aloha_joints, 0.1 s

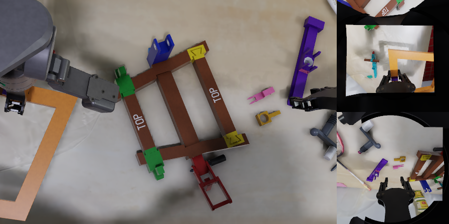R joints 102 66 -114 -116 -54 -46 38, 406 -227 122, 31 13 -94, -39 92 0, 47. L joints -144 62 142 -117 -18 35 -79, 356 319 212, 8 12 -99, -99 15 -6, 26. Camera 178 198 848, 24 -18 -96, 1 -98 18
[-2.517, 1.082, 2.482, -2.033, -0.309, 0.608, -1.382, 0.36, 1.779, 1.150, -1.991, -2.028, -0.945, -0.798, 0.663, 0.65]

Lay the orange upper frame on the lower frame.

[-2.476, 0.987, 2.405, -2.024, -0.367, 0.631, -1.357, 0.19, 1.779, 1.150, -1.991, -2.028, -0.945, -0.798, 0.663, 0.67]
